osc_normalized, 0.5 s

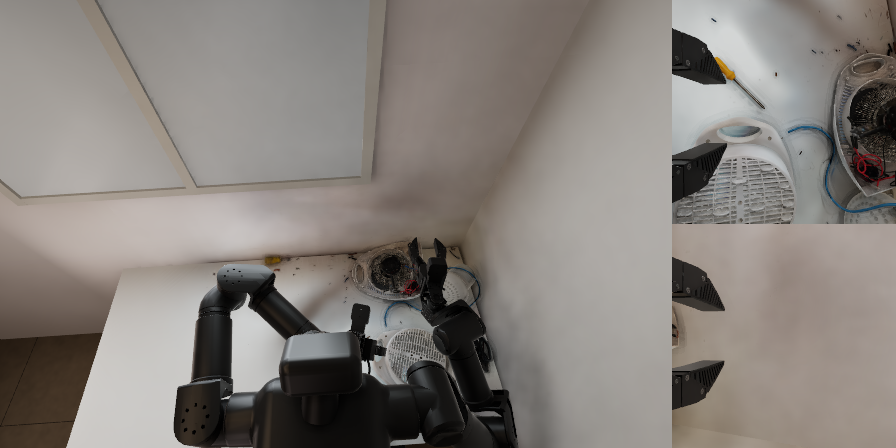R 502 -353 251, 97 -11 -23, -12 -99 0, 59. L 208 -129 131, 24 -17 -95, -32 -94 9, 69. Camera -85 -43 1251, 56 -2 -83, -6 -100 -2

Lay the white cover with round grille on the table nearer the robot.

done
